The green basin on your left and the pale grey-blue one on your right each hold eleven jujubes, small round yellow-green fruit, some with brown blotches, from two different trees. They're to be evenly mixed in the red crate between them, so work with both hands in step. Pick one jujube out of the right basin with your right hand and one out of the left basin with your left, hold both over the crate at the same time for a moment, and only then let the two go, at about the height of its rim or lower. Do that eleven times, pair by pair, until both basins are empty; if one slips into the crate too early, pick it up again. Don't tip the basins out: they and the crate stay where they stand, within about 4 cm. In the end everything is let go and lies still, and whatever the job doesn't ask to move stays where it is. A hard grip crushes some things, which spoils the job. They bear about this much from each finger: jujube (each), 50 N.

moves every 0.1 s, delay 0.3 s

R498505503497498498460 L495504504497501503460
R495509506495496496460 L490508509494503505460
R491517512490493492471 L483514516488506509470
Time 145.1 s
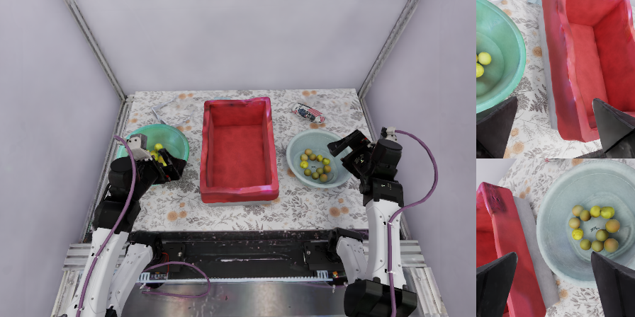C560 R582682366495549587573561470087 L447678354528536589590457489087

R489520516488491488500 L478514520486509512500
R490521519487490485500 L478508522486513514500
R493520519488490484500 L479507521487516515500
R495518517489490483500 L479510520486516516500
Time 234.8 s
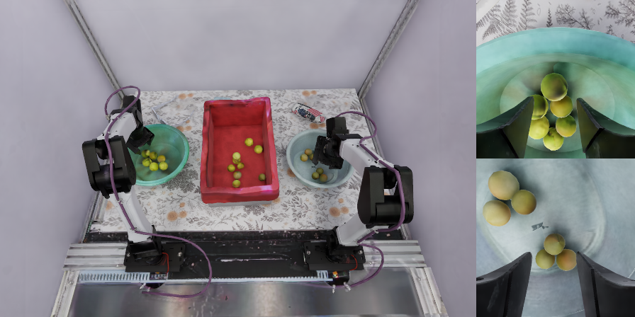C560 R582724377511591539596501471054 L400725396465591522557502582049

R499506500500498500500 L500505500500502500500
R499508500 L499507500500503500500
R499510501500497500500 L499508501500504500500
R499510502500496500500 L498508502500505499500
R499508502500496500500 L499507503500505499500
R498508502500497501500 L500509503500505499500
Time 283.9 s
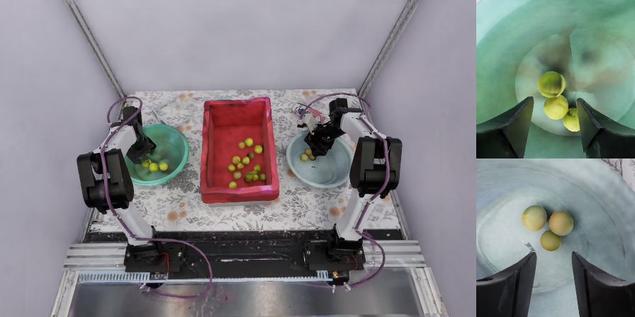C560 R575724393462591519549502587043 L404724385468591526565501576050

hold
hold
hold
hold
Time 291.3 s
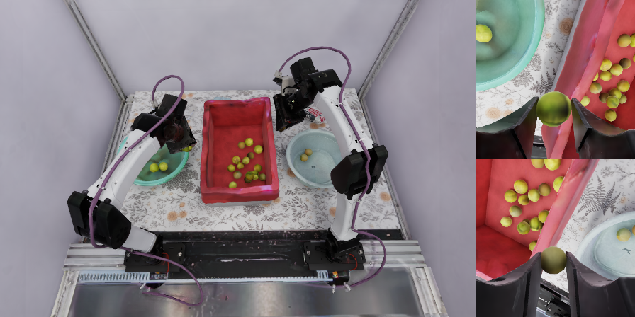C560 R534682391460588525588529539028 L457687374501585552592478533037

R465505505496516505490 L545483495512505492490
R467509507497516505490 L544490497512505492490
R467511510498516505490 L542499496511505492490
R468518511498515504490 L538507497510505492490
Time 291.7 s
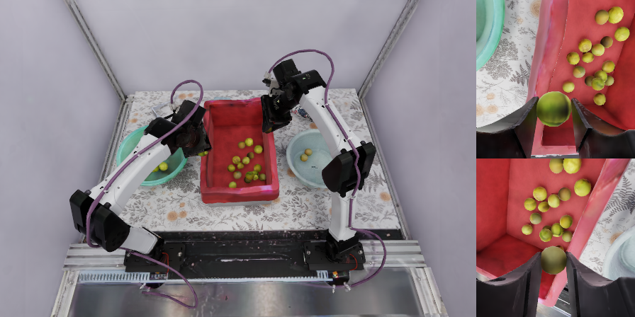C560 R522683389461589523590533527028 L471685370510583554594475522037

R470525511496515504490 L537511498510505492490
R479520511498512503490 L527502502510502492490
R482518512499511503490 L526499504510501492490
R483514512501509502490 L524498505509501492490
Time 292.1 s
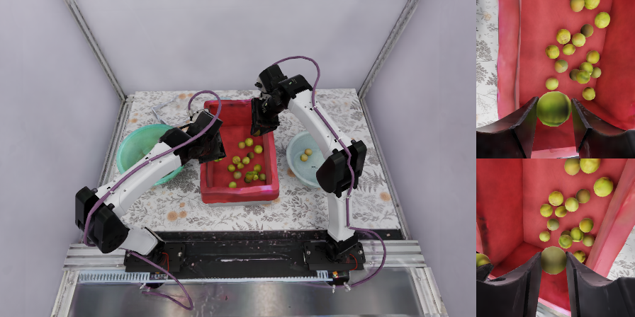C560 R513687388461589523592537515028 L483690366517580557595471512037

R483514512501508502490 L524501503508501492490
R486511510502506502490 L519499502507500493490
R488511509501505501490 L517499503506499494490
R490509509502504501490 L516498504505498495490
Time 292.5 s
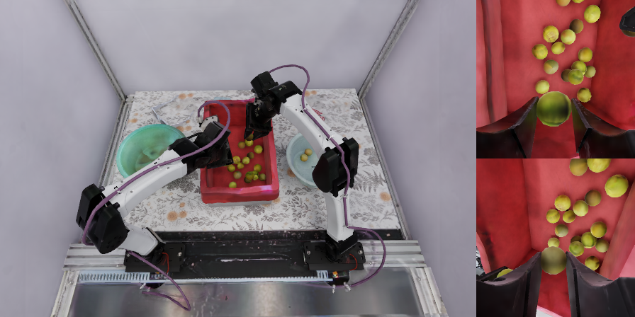C560 R507693388461590522592538506028 L489695366522577560595468506037

R490507510503503501490 L515499504504498496490
R490507509503503501490 L514501503503498496490
R491507508503503501490 L512503502502497497490
R492508508502503500490 L511503501502497497490
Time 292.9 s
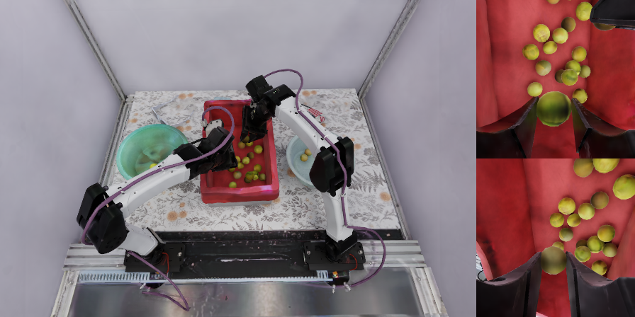C560 R505697388462590521592538503028 L492698365525575561594466504037

R492508508502502500490 L512503501502497497490
R492508509502502500490 L511503502502498497490
R494504509503502501490 L509501502502498498490
R495500509504502501490 L507499503502498498490
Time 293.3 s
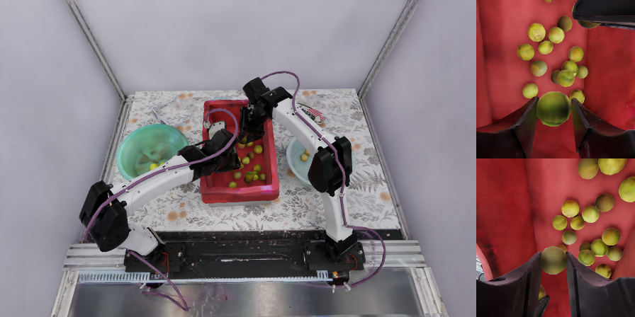C560 R502699388462590521592539502028 L495699365526574562594465503037

R496498509504502501490 L506496502503498498490
R497498508503502501490 L506495502503498497490
R498498507503502501490 L505496502502498497490
R498498508503502501490 L505496502502498498490
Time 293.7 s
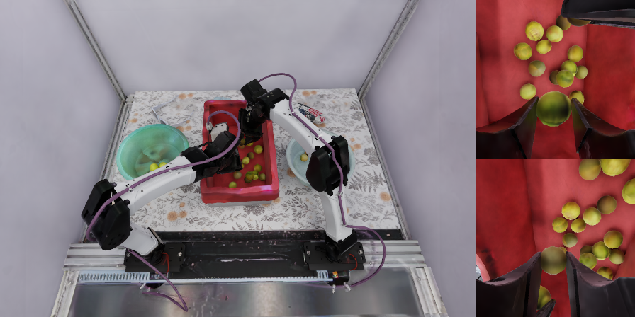C560 R501701388462590521592538502028 L496701365526574562594465503037

R498498507503502501490 L504496502502498498490
R498499505 L503496502
R499499503 L502497502
L500498501
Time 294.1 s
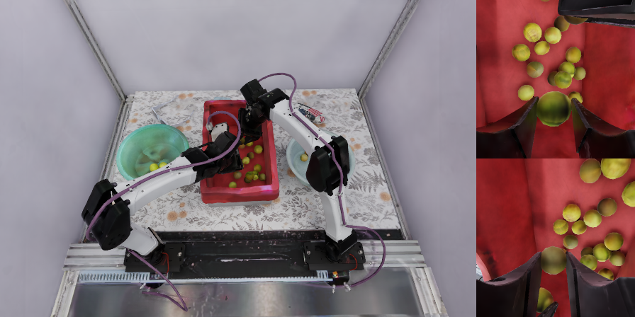C560 R501700389462590522592539502028 L497701365526573563593464504037

hold
hold
hold
hold
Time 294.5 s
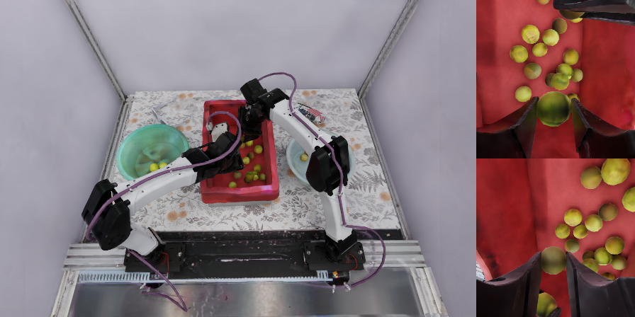C560 R500700391462589525592539502028 L498700365526572564593463505037

hold
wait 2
R500499499500500500519 L500499500500500500514
R500499499500500500519 L500499500500500500512
R500499499500500500516 L500499500500500500510
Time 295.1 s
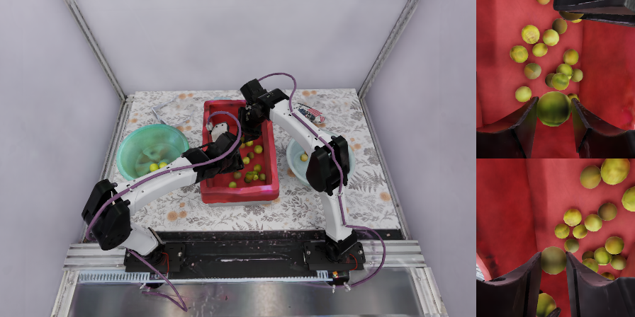C560 R500701390462589524592539501028 L498700365526572564593463505037

hold
hold
hold
hold
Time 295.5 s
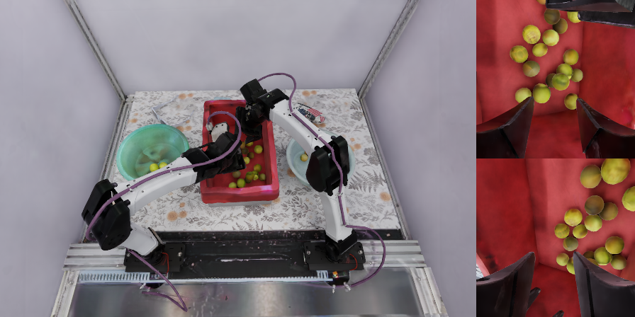C560 R500701390462589524592539501046 L498700365526572564593463505049

R507488500 L494488502
R513477500501500501500 L487476503
R526459501504502499500 L475459506500507503500
R535441501507504497500 L466443508500514505500
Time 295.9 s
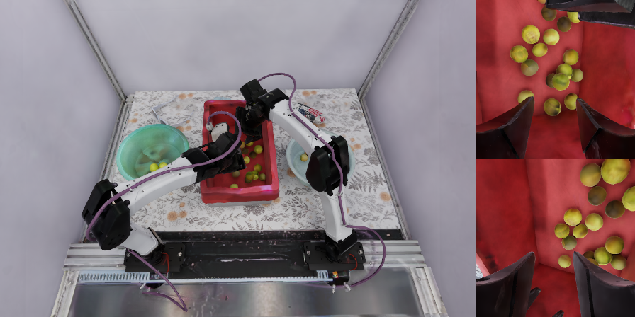C560 R500701390462589524592539501046 L498700365526572564593463505049

R545436503510506496500 L458446508500519506500
R550440502511506495500 L457458502499523508500
R542458499508504495500 L468481493497521509500
R542474499505504494500 L468493491496523510500
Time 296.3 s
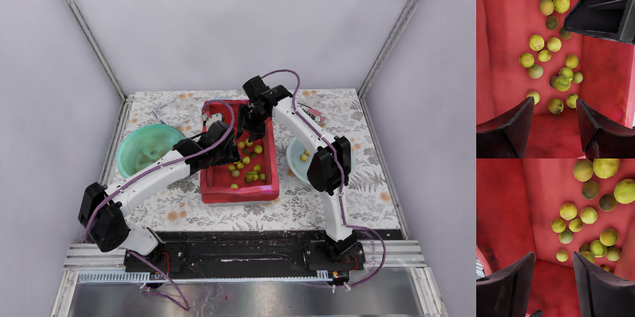C560 R504695390464590525593537500046 L492689369526572564593464502049

R543484500504504493500 L467495494496524509500
R550489500505505492500 L459494499497525508500
R555489499505505492500 L455492502499525507500
R555490500506505492500 L459497501499527507500
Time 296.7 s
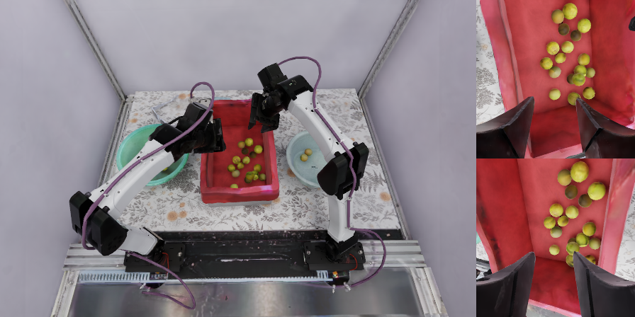C560 R514683391468588534594535497046 L482682372529574561595470491049

R552492503508505492500 L461502499499528507500
R550500504507505491500 L464507500499528506500
R548505505508504491500 L465513502498528506500
R545509508508504492500 L467520502498529506500
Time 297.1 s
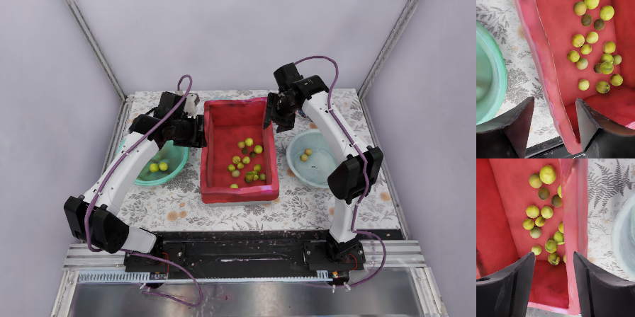C560 R529683390477590537596528491046 L465681374532578553594479475049

R543513509509504492500 L469523502498529505500
R539516510509505492500 L472527501499528505500
R536520511510505492500 L475529501499528504500
R532522512510505492500 L477533501499527504500
